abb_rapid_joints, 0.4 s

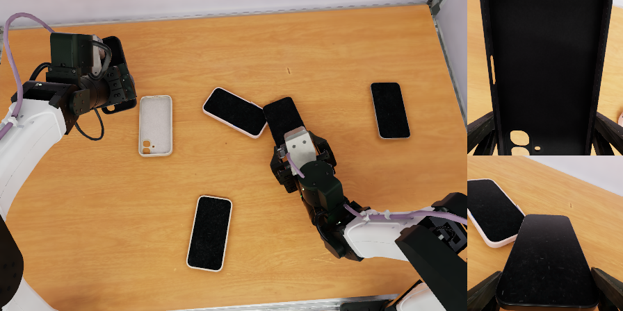R joints 34 99 22 49 23 -7, 350 -150 65, 90 13 -42, 26 -93 28, 72. L joints -10 109 81 -26 0 -20, 486 218 125, 58 -10 -81, 11 -97 20, 75. Camera 58 -6 816, 35 -2 -94, -7 -100 -1
T_ROB_R: MoveAbsJ [34.2,98.6,22.3,48.8,23.1,-6.6], vmax, fine, tool0;
T_ROB_R: g_MoveTo 71.9;
T_ROB_L: MoveAbsJ [-9.5,109.4,81.1,-25.5,0.4,-20.3], vmax, fine, tool0;
T_ROB_L: g_MoveTo 75.0;

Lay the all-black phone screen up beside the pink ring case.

T_ROB_R: MoveAbsJ [30.0,105.4,24.2,58.5,26.8,4.7], vmax, fine, tool0;
T_ROB_R: g_MoveTo 59.9;
T_ROB_L: MoveAbsJ [-8.2,113.5,81.7,-35.2,-0.4,-11.5], vmax, fine, tool0;
T_ROB_L: g_MoveTo 59.9;
